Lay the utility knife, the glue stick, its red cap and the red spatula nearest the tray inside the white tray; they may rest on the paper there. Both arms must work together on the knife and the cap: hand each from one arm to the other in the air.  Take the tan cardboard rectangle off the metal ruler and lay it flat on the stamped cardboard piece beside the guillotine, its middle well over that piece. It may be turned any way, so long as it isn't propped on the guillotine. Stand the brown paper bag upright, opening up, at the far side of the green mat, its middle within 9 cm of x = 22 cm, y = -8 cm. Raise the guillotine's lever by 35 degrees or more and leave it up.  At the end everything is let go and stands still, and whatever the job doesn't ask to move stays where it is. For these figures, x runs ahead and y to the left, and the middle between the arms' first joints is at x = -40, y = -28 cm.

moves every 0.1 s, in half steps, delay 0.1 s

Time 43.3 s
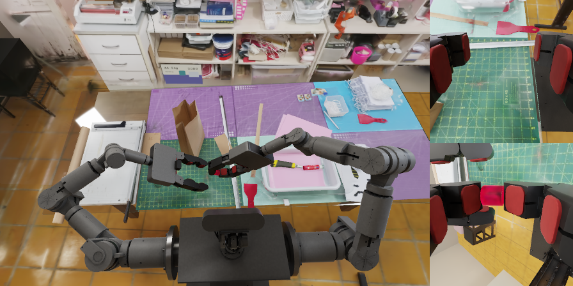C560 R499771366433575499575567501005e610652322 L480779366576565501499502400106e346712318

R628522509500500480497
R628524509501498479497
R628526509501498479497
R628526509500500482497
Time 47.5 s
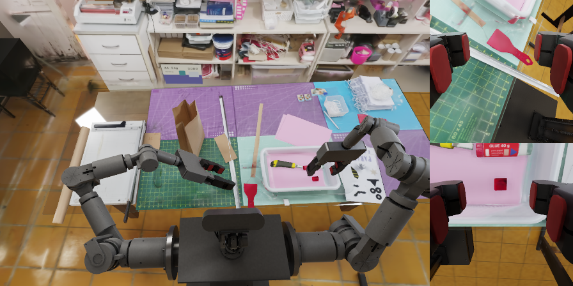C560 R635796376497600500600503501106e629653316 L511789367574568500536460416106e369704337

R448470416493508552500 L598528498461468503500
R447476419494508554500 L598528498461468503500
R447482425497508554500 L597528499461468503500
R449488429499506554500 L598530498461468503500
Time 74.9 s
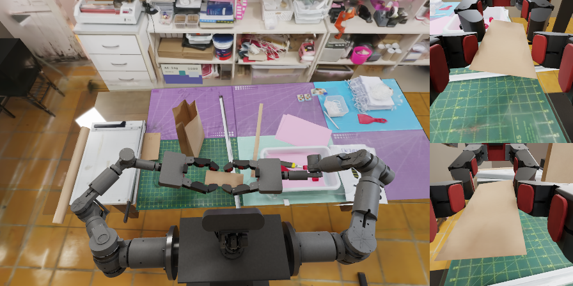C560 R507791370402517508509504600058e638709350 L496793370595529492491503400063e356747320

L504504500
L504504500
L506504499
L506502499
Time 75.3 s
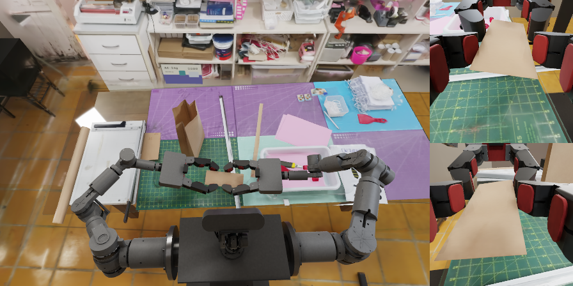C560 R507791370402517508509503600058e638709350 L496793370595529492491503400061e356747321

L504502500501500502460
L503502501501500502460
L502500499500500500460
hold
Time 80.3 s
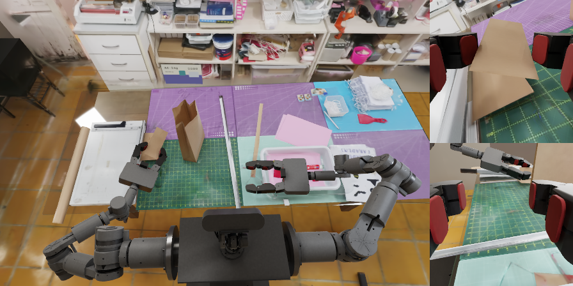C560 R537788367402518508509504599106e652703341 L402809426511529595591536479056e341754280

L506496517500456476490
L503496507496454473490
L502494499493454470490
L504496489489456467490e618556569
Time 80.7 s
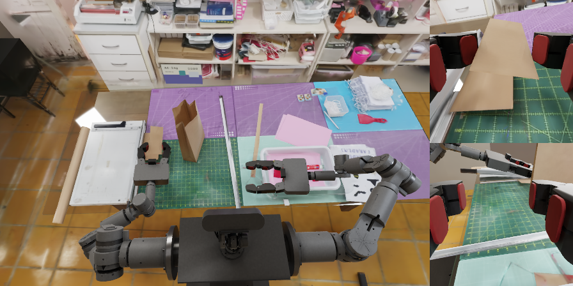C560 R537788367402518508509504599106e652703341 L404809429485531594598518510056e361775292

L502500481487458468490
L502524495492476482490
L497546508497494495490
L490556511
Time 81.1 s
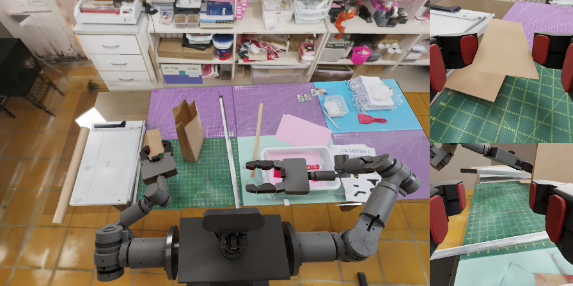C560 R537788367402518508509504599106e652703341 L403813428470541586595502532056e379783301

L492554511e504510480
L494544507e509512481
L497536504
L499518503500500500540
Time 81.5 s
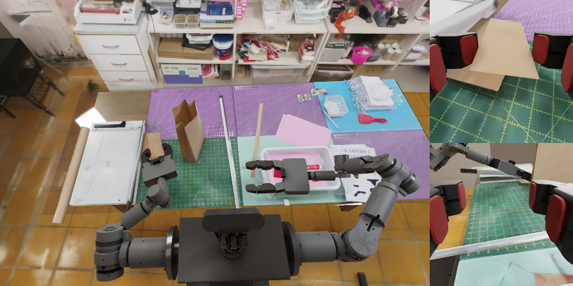C560 R537788367402518508509504599106e652703341 L402822429470541586595503531056e379784298

L500504500500500500540
L500498500500500500540
L500496500500500500507
L502470495500500500525e508504498
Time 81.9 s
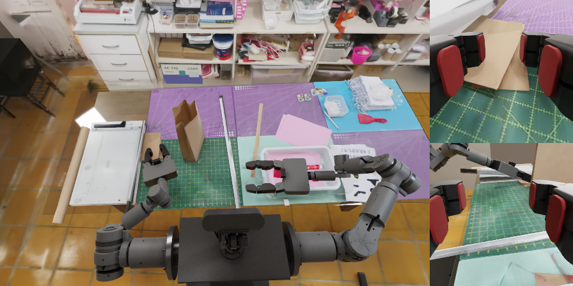C560 R537788367402518508509504599106e652703341 L402823430470541586595503531084e379784297

L503444488e510504502
L504422489500498500515
L501410493500498500506
L502444499
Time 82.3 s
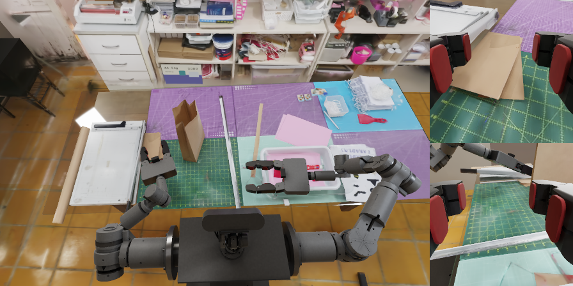C560 R537788367402518508509504599106e652703341 L403807428470540586595503532106e381784299

L500488500
hold
hold
hold
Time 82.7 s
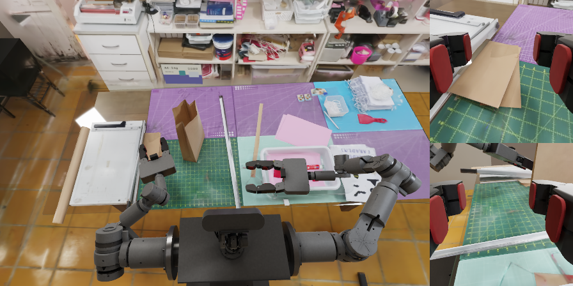C560 R537788367402518508509504599106e652703341 L403805428470540586595503532106e379783299

hold
L483492510512510503500
L464484521528520507500
L462486513526526508500
L463492502520528506500
L465494492513530500500
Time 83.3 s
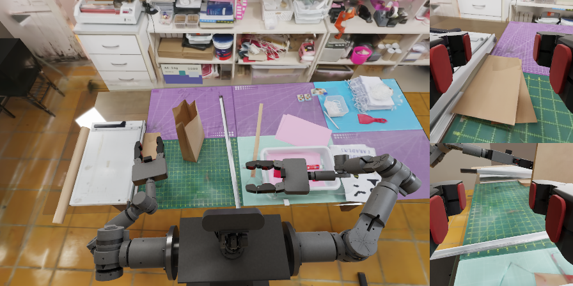C560 R537788367402518508509504599106e652703341 L397803430482525595598502518106e362777286

L466500483506532499500
L463498473499532498500
L467496462494534496500
L467496449485532496500
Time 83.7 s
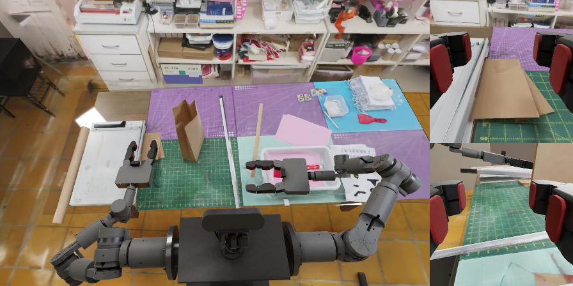C560 R537788367402518508509504599106e652703341 L389802426505522597600499495106e342756271

L470500437477532498500
L472496429469528499500
L477498422463528502500
L480490419456522501500
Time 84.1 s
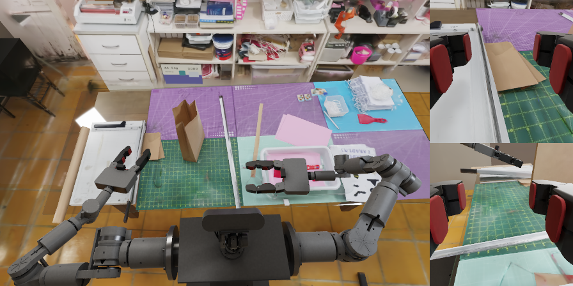C560 R537788367402518508509504599106e652703341 L383801413526538589596494474106e332723262

L485498412451520503500
L487494411449514504500
L486496407447510509500
L490498408445504510500
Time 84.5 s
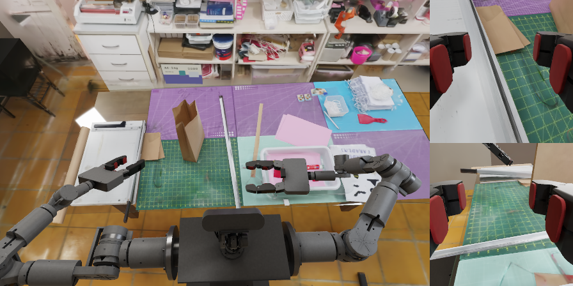C560 R537788367402518508509504599106e652703341 L379799393535570562593485466106e337686267

L492498407445502510500e548406555
L496498407447500509500e550426560
L496498411448496511500
L501500407446494512500
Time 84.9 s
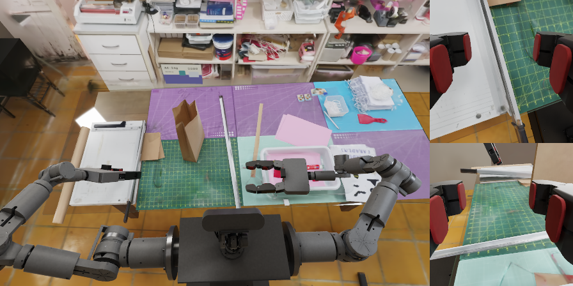C560 R537788367402518508509504599106e652703341 L377798374528591531594479475106e349666281

L502498409447494514500
L500496414449492517500
L502498411449492517500
L502496411449492519500e568500598
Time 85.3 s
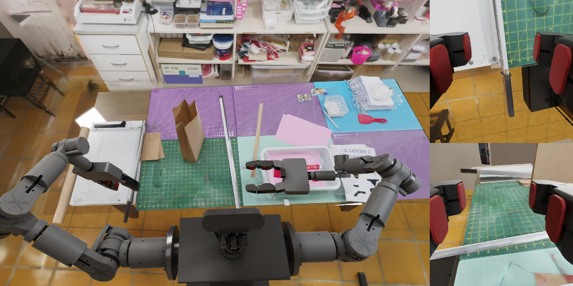C560 R537788367402518508509504599106e652703341 L377797358518598500597482486106e363657299

L503496412450490521500
L502496415451490523500
L504494419452492525500
L504496447471496514500
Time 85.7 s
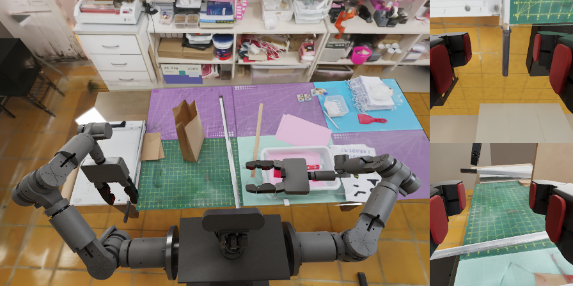C560 R537788367402518508509504599106e652703341 L377796338502592461600497499106e378660319

L503500483493500503500e501510513
hold
hold
hold
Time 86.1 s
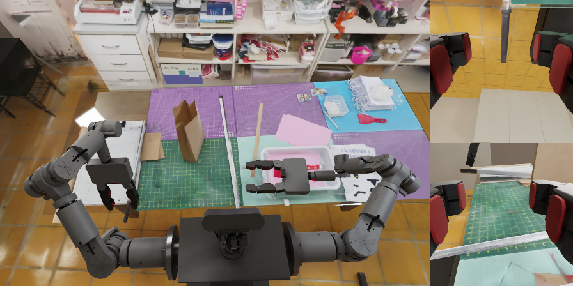C560 R537788367402518508509504599106e652703341 L378796336501591458600499499106e381662324

hold
L506532480
L511566457
L508580456
L506580460
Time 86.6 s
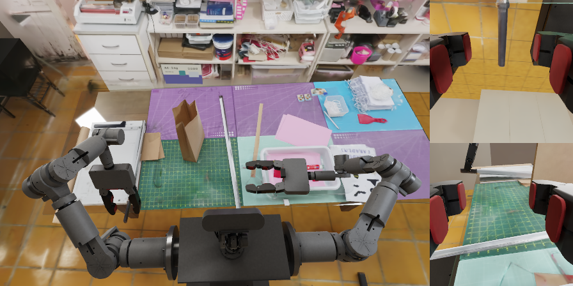C560 R537788367402518508509504599106e652703341 L380807329501591458600498499106e380663324

L502578462
L500574467
L500560471
L501548478
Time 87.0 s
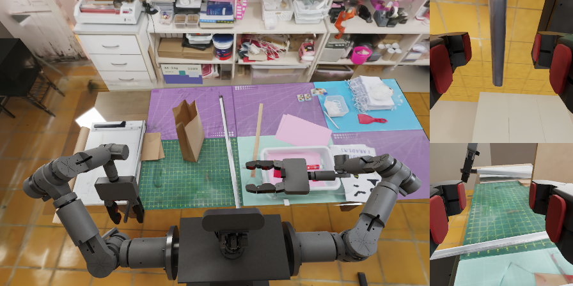C560 R537788367402518508509504599106e652703341 L380821322501591458600498499106e379667326

L501526488500500500460e488516508
L501508497500500500460e490508502
L498500501500500500460
L500500500500500500460
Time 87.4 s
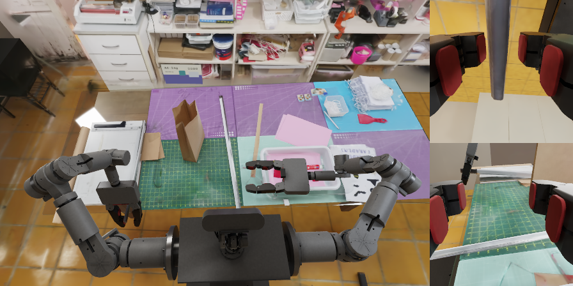C560 R537788367402518508509504599106e652703341 L380825320501591458600499499011e378669328

L500500500500500500496
L500500500500500500488
hold
hold
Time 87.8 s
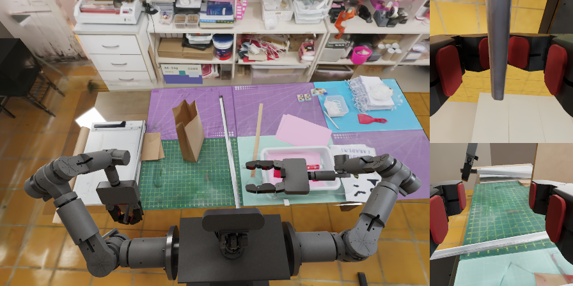C560 R537788367402518508509504599106e652703341 L380825320501591458600499499001e378668327

hold
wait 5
L501460506506500499499
L499422512513500500499
L498408519516500501499
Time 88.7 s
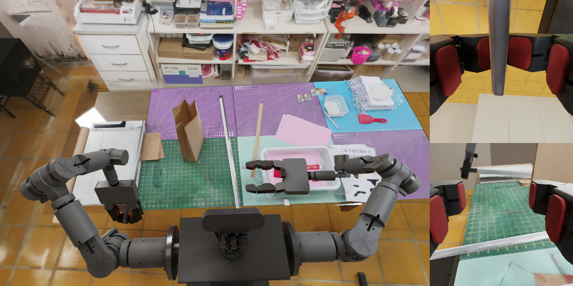C560 R537788367402518508509504599106e652703341 L380818321501593462600499499002e377663320

L499404521518500500499
L500406524518500500499
L499408527518500500499
L498408529516498501499
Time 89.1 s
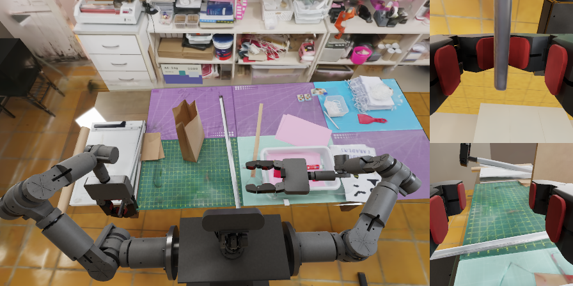C560 R537788367402518508509504599106e652703341 L379798326500597474600500499002e376651302

L499410531515498500499
L502410537517500499499
L501412539518500500499
L500414538516500501499
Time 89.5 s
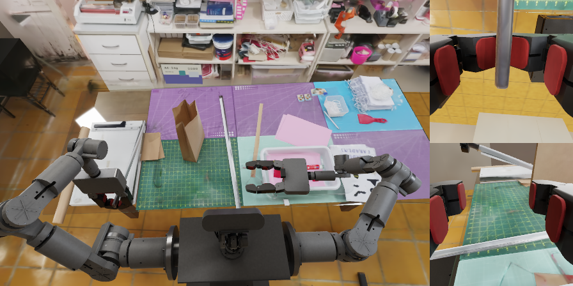C560 R537788367402518508509504599106e652703341 L379782331500599483600500500002e376646288

L500414542516500501499
L501418544515502500499
L500418548515502500499
L500418551516500501499
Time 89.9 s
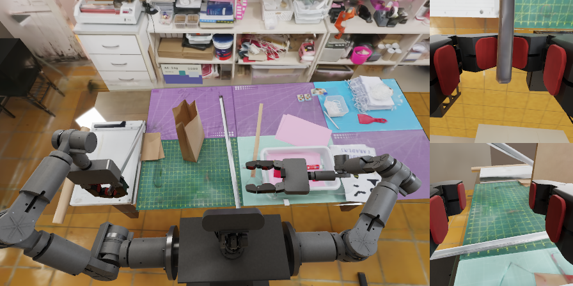C560 R537788367402518508509504599106e652703341 L379764340500600495600500500002e378644280

L500422551516500501499
L499424555515500500499e499498494
L498424558517500499499e501498502
L499426560515500500499
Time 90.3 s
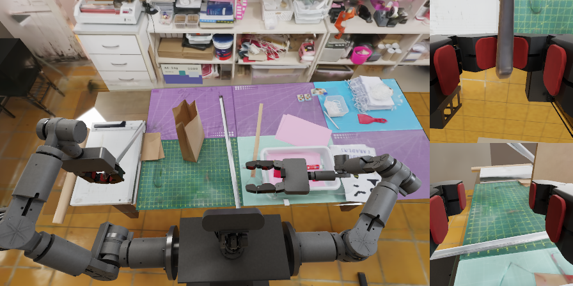C560 R537788367402518508509504599106e652703341 L379747352500600506600500499002e379643278

L500426562516500501499
L499428564516500501499
L499432564515500500499
L500460538509500500499
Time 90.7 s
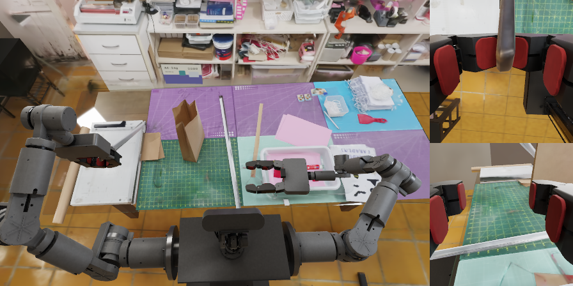C560 R537788367402518508509504599106e652703341 L379730366500598519600500500002e382642280

L500490509
hold
hold
hold
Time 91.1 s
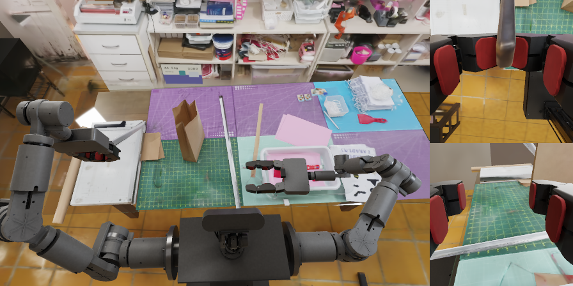C560 R537788367402518508509504599106e652703341 L379729368500598520600500500002e383642282

L500500500500502500540
L500500500500500500540
L500500500500500500540
L500500500500500500540
L500500500500500500540
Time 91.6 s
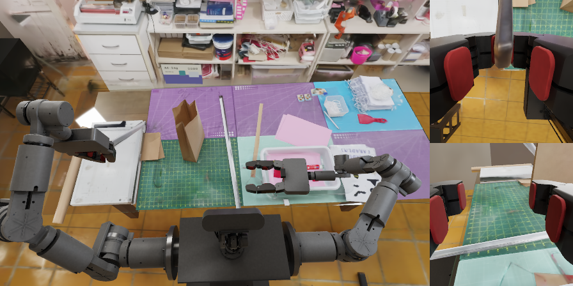C560 R537788367402518508509504599106e652703341 L379729368500598521600500499076e383642281

L500500500500500500532
L500500500500500500535
L500500500500500500509
hold
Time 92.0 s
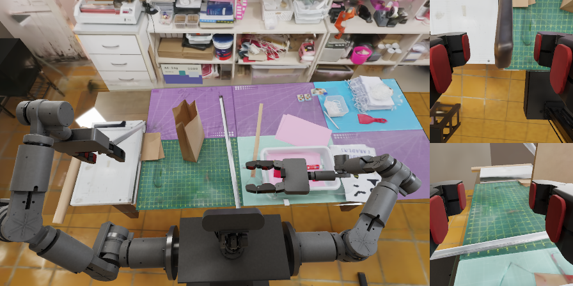C560 R537788367402518508509504599106e652703341 L379729368500598521600500499106e383641281

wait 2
L500492462
L501484427
L501478416506498499500
L501478413511498499500
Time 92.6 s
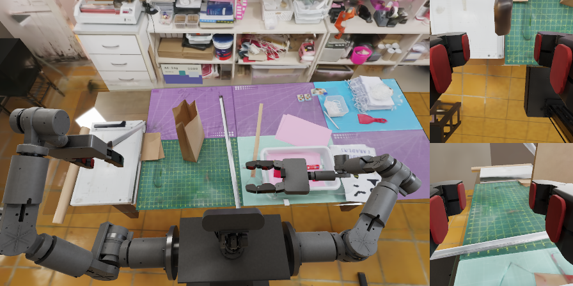C560 R537788367402518508509504599106e652703341 L380726359500598522600501499106e382642271

L501478413513496500500
L503478417517496499500
L500484453513498499500
L499496487
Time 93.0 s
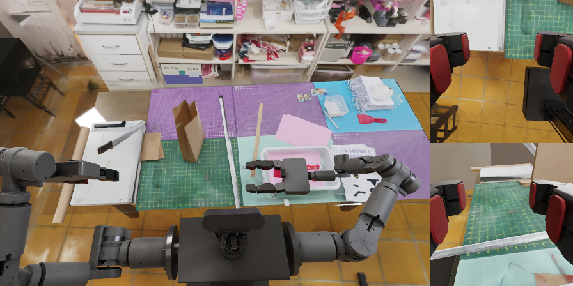C560 R537788367402518508509504599106e652703341 L380722341499595531600500501106e378647248

hold
hold
hold
hold
